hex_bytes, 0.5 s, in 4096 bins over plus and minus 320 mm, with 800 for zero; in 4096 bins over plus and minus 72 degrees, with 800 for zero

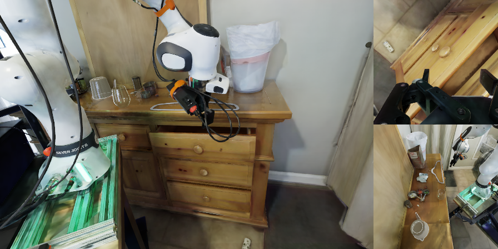R 9 328 648, -12 93 34, -49 -36 80, 79. Camera 347, -5 46 88, 99 11 0

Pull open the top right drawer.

8696EA9486D477A5B0098
